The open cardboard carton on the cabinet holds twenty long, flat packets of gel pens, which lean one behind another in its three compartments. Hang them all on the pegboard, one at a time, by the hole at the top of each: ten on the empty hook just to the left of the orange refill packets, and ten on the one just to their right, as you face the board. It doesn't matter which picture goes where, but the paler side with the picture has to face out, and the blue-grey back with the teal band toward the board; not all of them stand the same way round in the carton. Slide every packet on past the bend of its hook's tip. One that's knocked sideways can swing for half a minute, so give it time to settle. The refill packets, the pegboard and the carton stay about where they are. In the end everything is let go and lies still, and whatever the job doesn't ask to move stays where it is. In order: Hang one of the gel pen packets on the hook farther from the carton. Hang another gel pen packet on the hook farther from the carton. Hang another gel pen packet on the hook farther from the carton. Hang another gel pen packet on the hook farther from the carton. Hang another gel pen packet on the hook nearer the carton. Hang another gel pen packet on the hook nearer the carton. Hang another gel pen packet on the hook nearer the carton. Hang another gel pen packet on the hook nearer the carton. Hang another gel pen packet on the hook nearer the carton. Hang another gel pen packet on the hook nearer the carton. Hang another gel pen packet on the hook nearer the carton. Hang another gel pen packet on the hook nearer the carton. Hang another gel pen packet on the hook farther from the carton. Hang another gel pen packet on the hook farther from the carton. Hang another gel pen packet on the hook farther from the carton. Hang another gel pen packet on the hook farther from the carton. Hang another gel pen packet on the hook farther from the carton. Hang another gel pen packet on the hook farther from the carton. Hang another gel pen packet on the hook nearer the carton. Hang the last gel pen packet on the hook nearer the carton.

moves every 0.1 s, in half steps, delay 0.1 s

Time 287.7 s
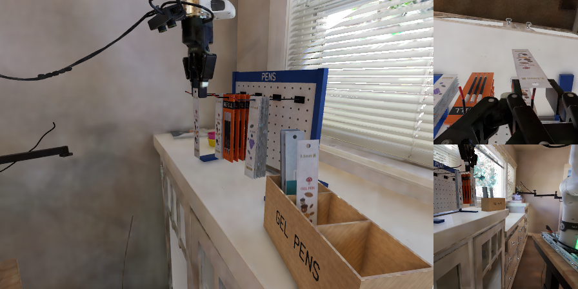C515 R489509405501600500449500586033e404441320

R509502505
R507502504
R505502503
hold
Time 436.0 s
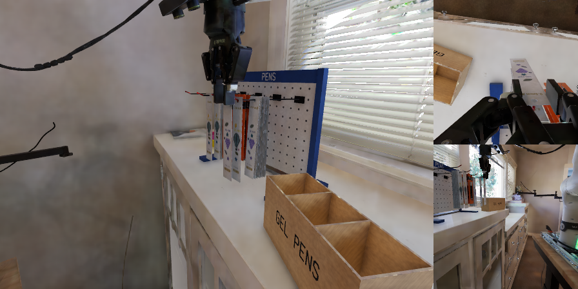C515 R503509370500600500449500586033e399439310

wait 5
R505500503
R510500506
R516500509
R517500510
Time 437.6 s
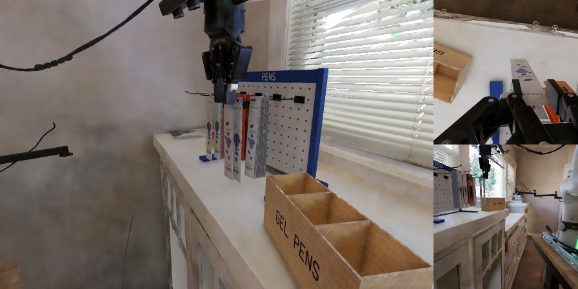C515 R504509370501600500449500586033e399439310

R509500505
R503500502
hold
R497496498
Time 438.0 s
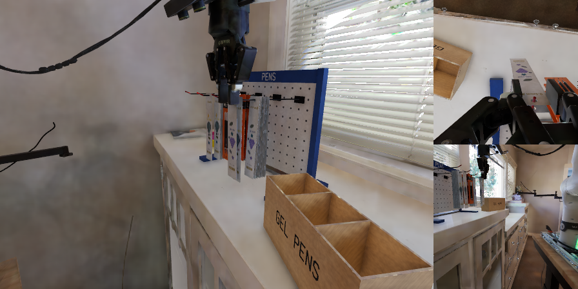C515 R506509371501600500449500586033e401440311

R495496497
R495496497
R495496497
R497496498
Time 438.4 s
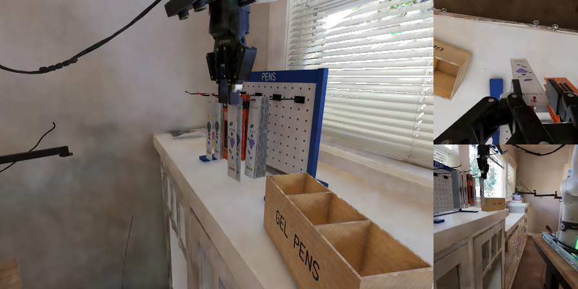C515 R506509371500600500449500586033e401440312

R497498498
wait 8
R505502503
R510508506
R517510510
R522514513
R529516517
R535516520
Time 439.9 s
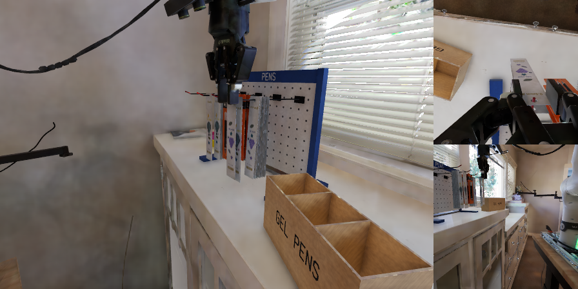C515 R505509371500600500449500586033e401440312

R538516522
R541514521
R541512521
R543510522
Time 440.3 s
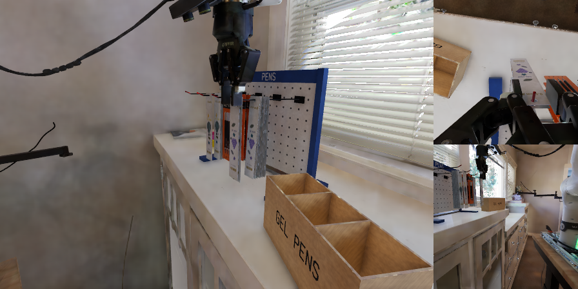C515 R508510373499600499449500586033e403440313

R537508519
R534506517
R534506517
R534506517
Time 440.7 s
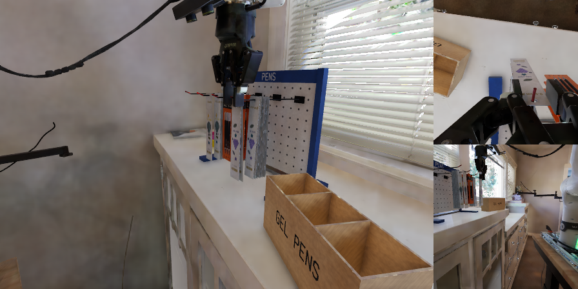C515 R508510373499600499449500586033e404440314

R534506517
R534506517
R534506517
R534506517
R534506517
R534506517502500497517
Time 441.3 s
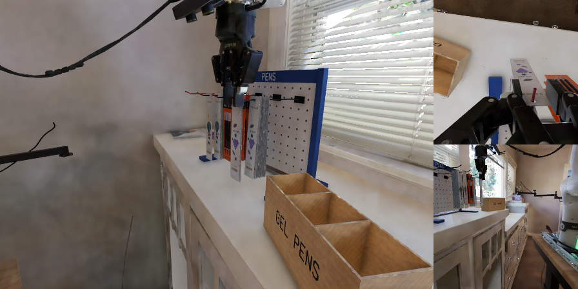C515 R508510373499600499449500586033e405440314

R534506517502500497517
R534506517502500497517
R530510515501500498509
R522514510
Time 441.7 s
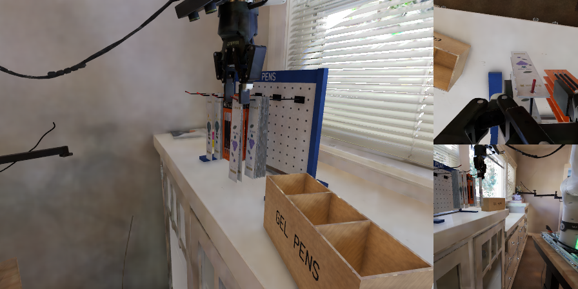C515 R511510375500600500448500586050e406441315

R511514504
R504508500
hold
R495496497
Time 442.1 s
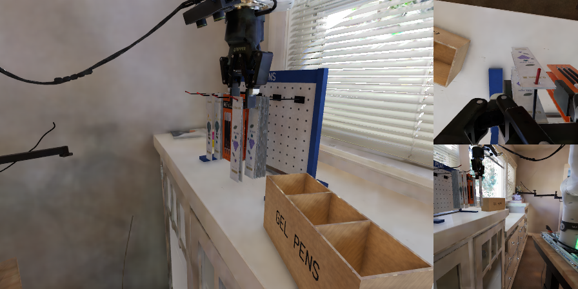C515 R513512375500600499449500586050e408441317

R495494497
R493496496
R493478496
R493458496
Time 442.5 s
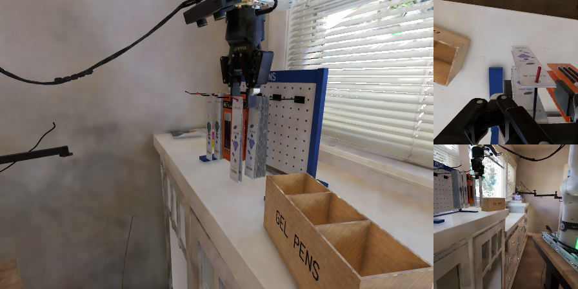C515 R513511375500600500449500586050e408441317

R492432498
R489414496
R473410498499500502539
R459412504498500503539
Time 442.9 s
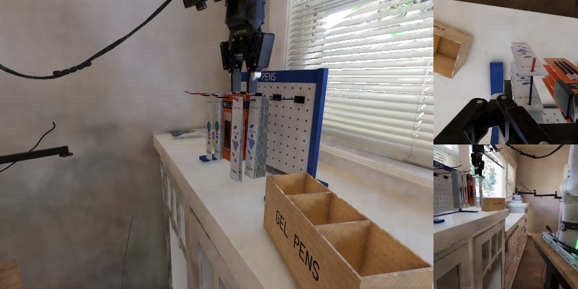C515 R513501375501600501449500586051e407441316

R443430527498500503537
R433446547498500503528
R442468547496502502519
R443476550496504502511
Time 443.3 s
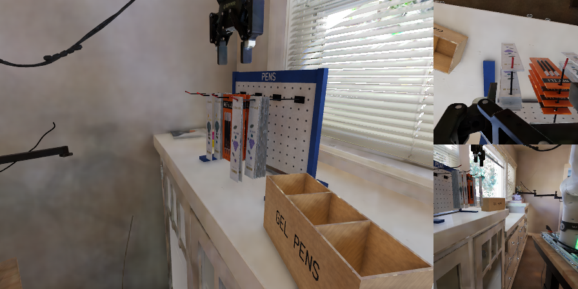C515 R506491381501600502447499584086e406440316

R447480548495506504500
R450480543495506504500
R461484531496506502500
R467486525496506502500
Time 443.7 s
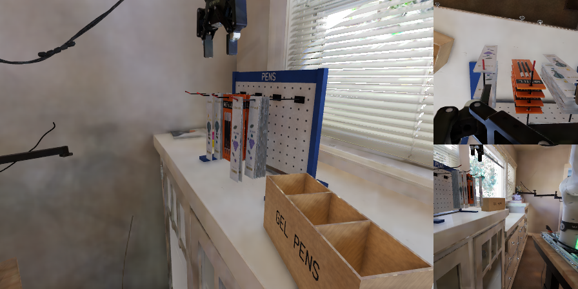C515 R500488388501600502446499584088e405440317

R470488520496506502500
R470488520496506502500
R473490519496506502500
R474490517496504502500
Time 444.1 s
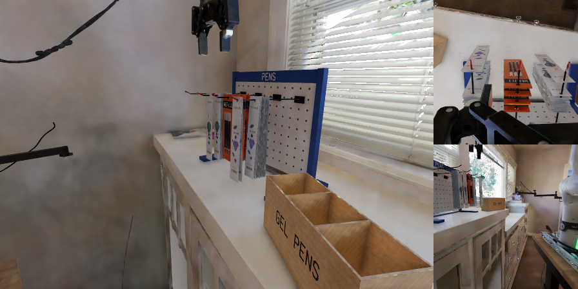C515 R497486391501600502447499585088e404440317

R476492514496504502500
R476492514496506502500
R476494514495506504500
R479494513495506504500
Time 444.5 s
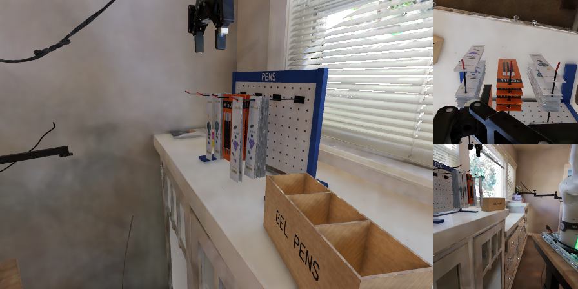C515 R495485393501600502446499584088e404440317

R483496509496506502500
R488498505496506502500
R492500502496506502500
R492502502496506502500
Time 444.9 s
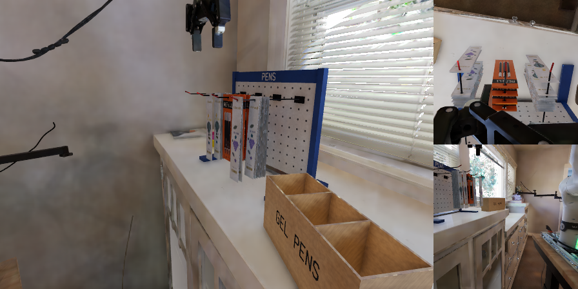C515 R494485394501600502447499585088e404440318

R490502501496506502500
R490502501496504502500
R493502500496504502500
hold
hold
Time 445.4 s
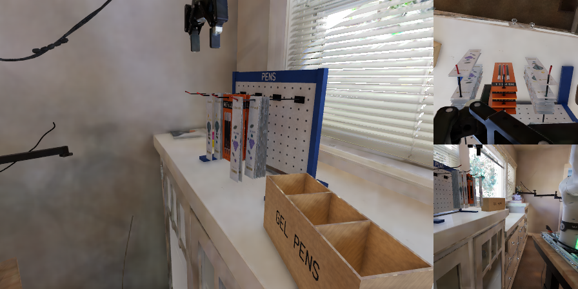C515 R492485394500600501448499586088e404440318

hold
hold
hold
hold
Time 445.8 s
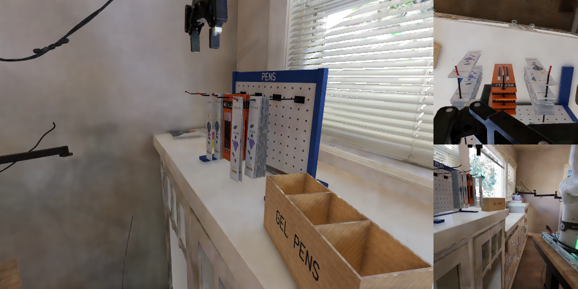C515 R493485395499600500449499586088e404441318

hold
hold
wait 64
R513514478500500500460
R526528455500500500460
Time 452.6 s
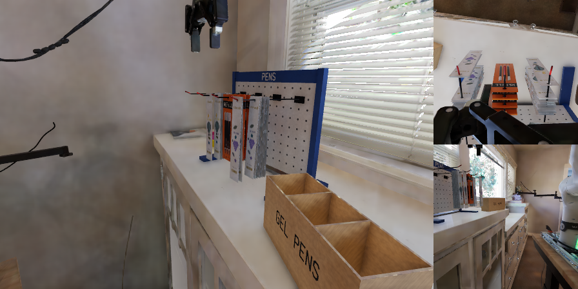C515 R493485394500600500449500586087e404440318

R532532449500500500460
R540538440501500498460
R542542436502500497460
R535538444502500497460
